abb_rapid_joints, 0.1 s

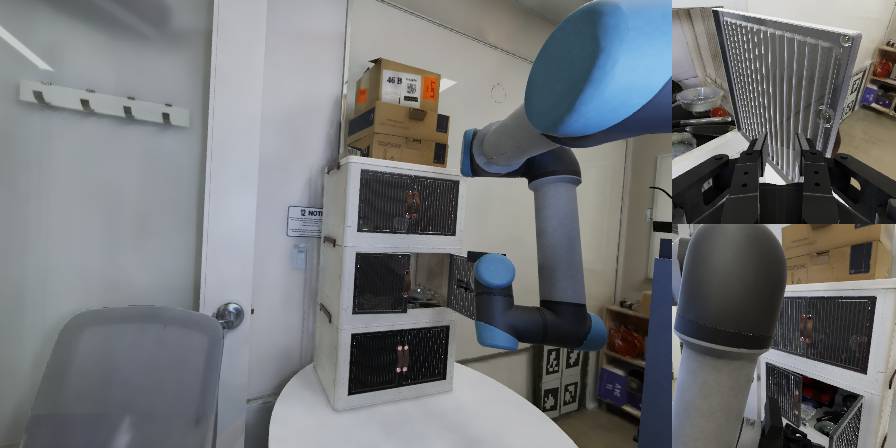R joints -214 -3 108 -262 -99 3, 543 -247 426, 67 -64 -38, -69 -73 1, 26. Camera -68 461 628, 94 -35 -3, -35 -94 6
MoveAbsJ [-213.7,-3.5,107.9,-262.3,-99.0,3.3], vmax, fine, tool0;
g_MoveTo 25.7;

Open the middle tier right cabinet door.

MoveAbsJ [-214.5,-3.3,107.7,-262.2,-98.3,3.1], vmax, fine, tool0;
